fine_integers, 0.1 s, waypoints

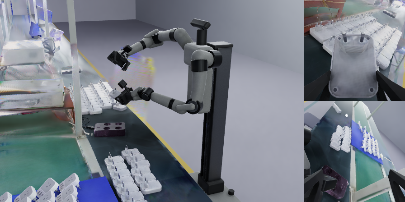R 442 -159 356, 15 97 -18, 76 1 65, 89. L 446 -191 144, 45 -85 -26, -79 -52 33, 56. Camera 921 1695 819, -32 -88 -34, -94 35 0
44189,-15928,35622,-10165,-18721,-16662,8882,44610,-19111,14417,18729,-7186,11629,5576

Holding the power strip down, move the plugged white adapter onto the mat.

44205,-15956,35631,-10237,-18789,-16705,8982,45609,-23597,11954,20395,-10295,10811,1500
